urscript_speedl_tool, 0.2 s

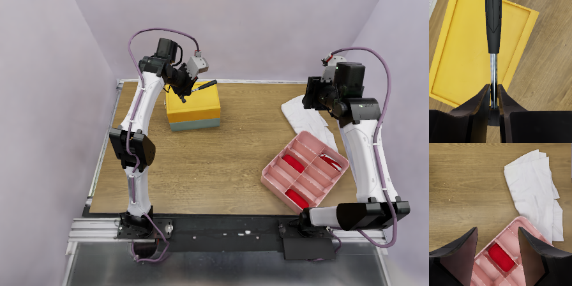R 338 621 524, -3 58 81, 100 0 4, 50. L -93 707 632, 54 74 40, 47 13 -87, 8. Camera 961, 1 87 49, 100 -1 0

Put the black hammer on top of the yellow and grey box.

speedl(in_tool([0.000, 0.000, 0.000, 0.00, 0.00, 0.00]), a=5) # right
rq_move(107) # right
speedl(in_tool([-0.058, -0.141, 0.068, 0.17, 0.05, -0.15]), a=5) # left
rq_move(255) # left
